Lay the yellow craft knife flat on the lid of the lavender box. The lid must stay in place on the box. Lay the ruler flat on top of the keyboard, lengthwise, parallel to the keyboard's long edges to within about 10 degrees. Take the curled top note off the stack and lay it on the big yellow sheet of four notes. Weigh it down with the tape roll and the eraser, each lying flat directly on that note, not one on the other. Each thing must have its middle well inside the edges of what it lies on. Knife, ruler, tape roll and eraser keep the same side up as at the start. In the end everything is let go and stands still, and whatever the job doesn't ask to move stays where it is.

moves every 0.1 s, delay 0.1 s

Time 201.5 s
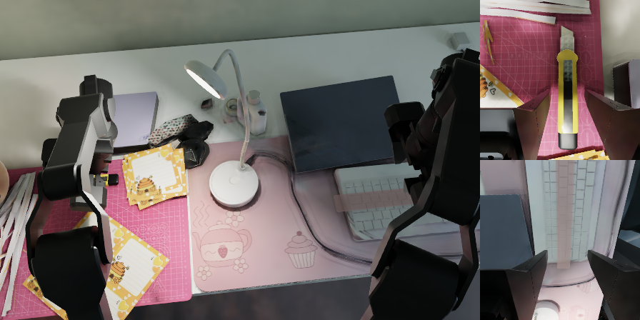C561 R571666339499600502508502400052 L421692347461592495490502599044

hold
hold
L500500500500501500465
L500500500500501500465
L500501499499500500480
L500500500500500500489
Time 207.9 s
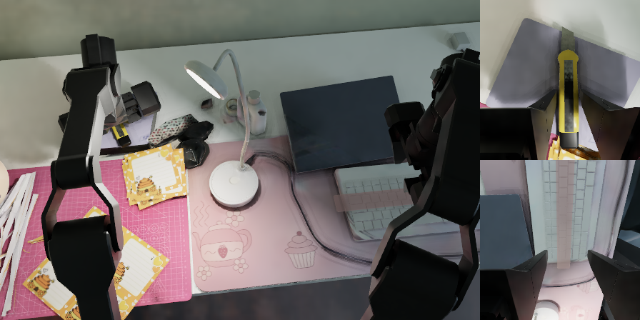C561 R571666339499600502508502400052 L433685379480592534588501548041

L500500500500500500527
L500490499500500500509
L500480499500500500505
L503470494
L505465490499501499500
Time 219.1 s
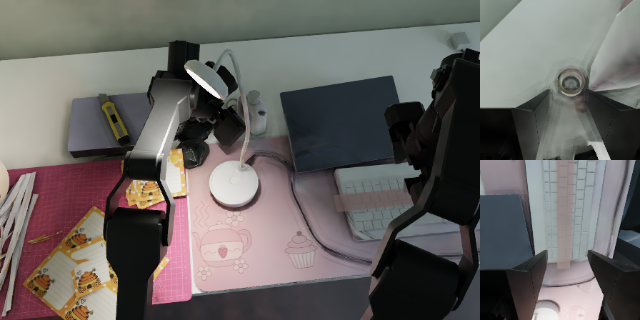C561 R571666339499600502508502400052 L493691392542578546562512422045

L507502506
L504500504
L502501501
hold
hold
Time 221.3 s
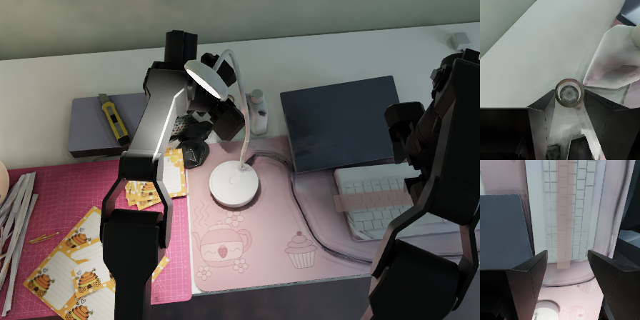C561 R571666339499600502508502400052 L492683391542578546563511423032

L501498500
hold
L500498501
L500498501
hold
hold
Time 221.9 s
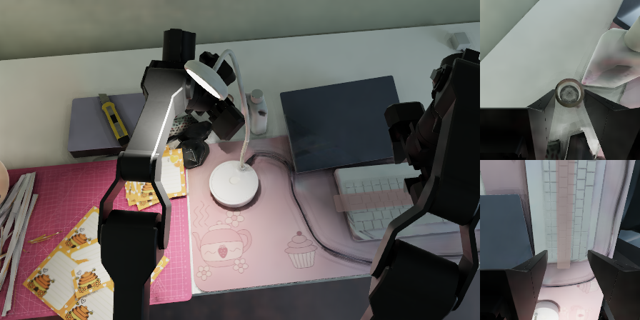C561 R571666339499600502508502400052 L492683390542578546563511423032

hold
hold
L490495489500494500490
L482492477500487500490
L470490463500479499490
L464489455500476499490
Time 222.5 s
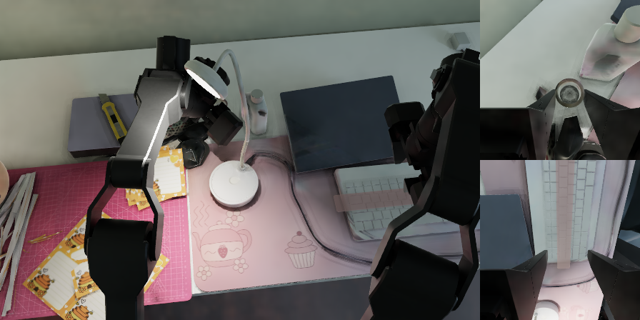C561 R571666339499600502508502400052 L487680384537578551571512430031

L459490449500474499490
L457492446499474500490
L457495444500474500490
L457497443500475499490
L457500444500476499490
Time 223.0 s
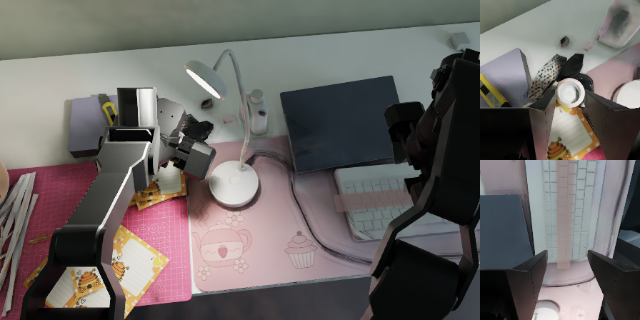C561 R571666339499600502508502400052 L466675359511578562594512467031

L458502443499477499490
L459504444499478500490
L459506444500479500490
L462506447500481500490
L465507451500483500490
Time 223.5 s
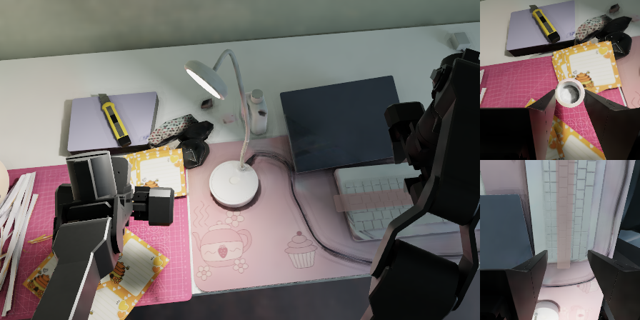C561 R571666339499600502508502400052 L445676331488578561599512505031

L468508456499485500490
L471509460499487500490
L478513468500490500490
L483519475500492500490
L491522486500496500490
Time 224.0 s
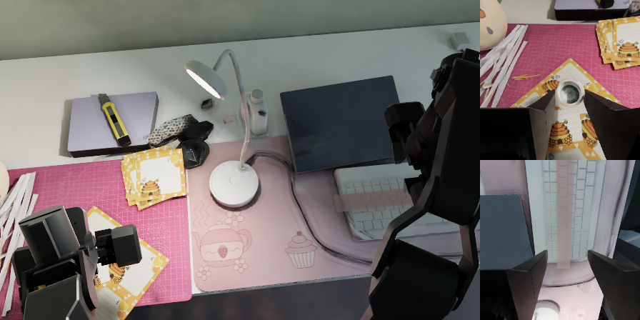C561 R571666339499600502508502400052 L430681312474578556595512528031

L495522493
L499519498
L500514499
L500507500
L500503499
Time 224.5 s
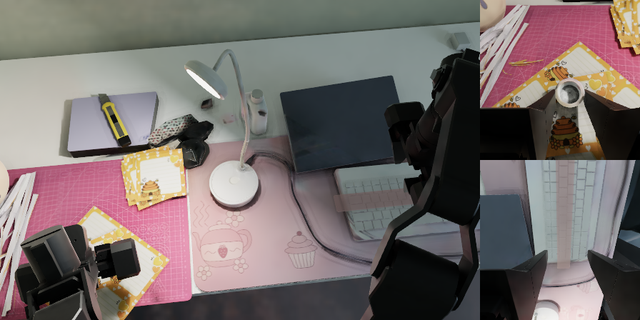C561 R571666339499600502508502400052 L428689309473578556595512530031

hold
hold
L500501500500499500516
L500500500500499500516
L501500500500500499512
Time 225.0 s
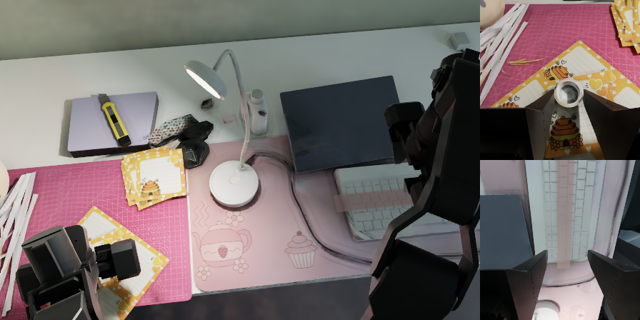C561 R571666339499600502508502400052 L429689309473578556595512530042

hold
L501488499
L501477497
L504468502500501500500
L507465506500502500500
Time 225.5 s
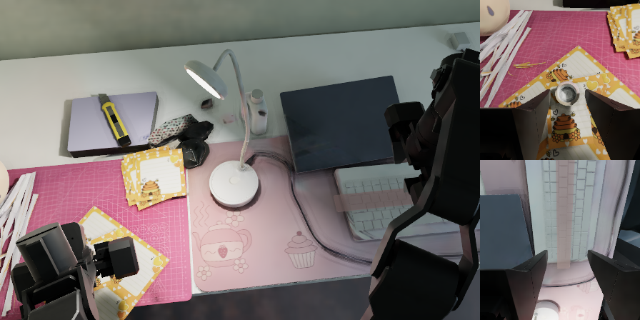C561 R571666339499600502508502400052 L429684309473578556595511530045

L515474523500507500500
L521486537500511499500
L527495551501515498500
L529498557501516498500
L531500559500517498500
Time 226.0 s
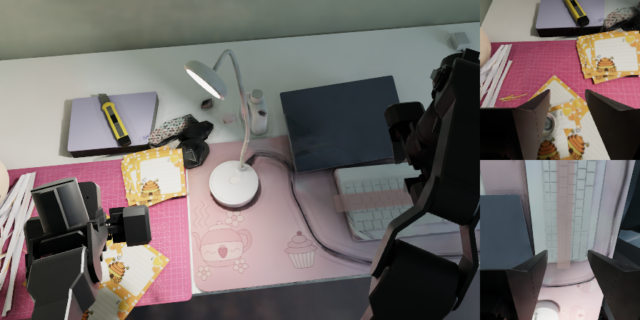C561 R571666339499600502508502400052 L438675325484578560599510514045

L532501559500518498500
L532502559500518498500
L532503559500519498500
L532502559500519498500
L531504557500520498500
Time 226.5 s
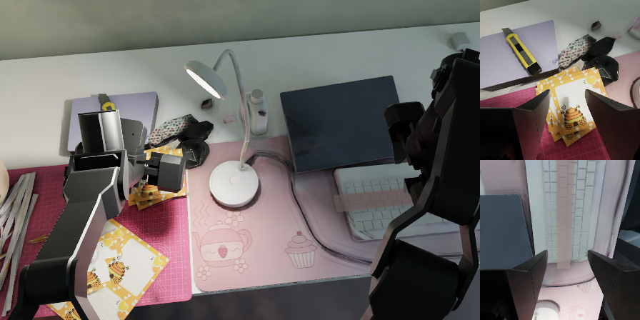C561 R571666339499600502508502400052 L454676354506579561598506483045

L532504557500521499500
L532505557500521499500
L528505551499519498500
L526505545499517498500
L519504534499513499500
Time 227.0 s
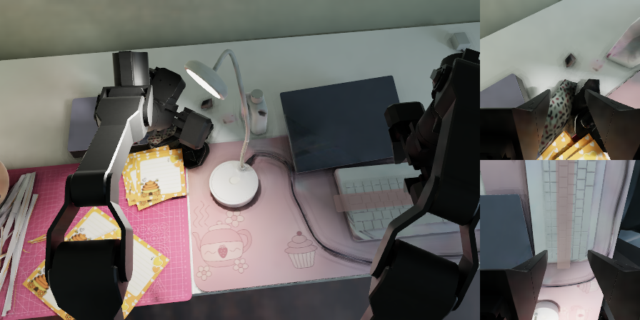C561 R571666339499600502508502400052 L470679382529579555587503451045

L514504525499511500500
L508501513500506500500
L503500504
hold
hold
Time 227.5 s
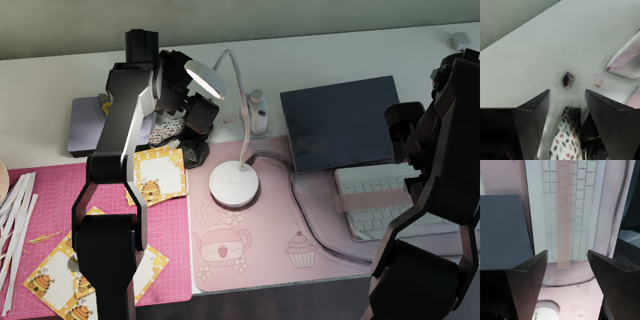C561 R571666339499600502508502400052 L475681390536579550580502440045

hold
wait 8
L504507505500500499489
L508514509500500500489
L510518512
L509518512500500500505
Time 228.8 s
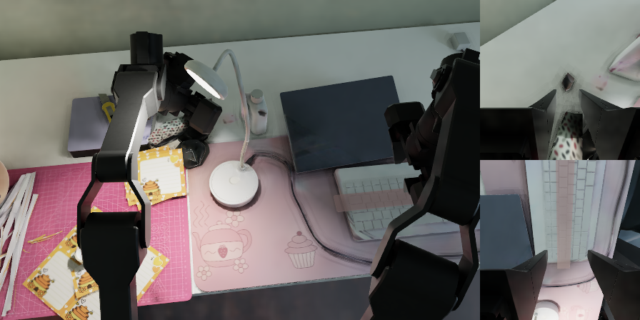C561 R571666339499600502508502400052 L477685392536579550580501440033

L508515511
L506513510
L504509508
L503507506
L502503503
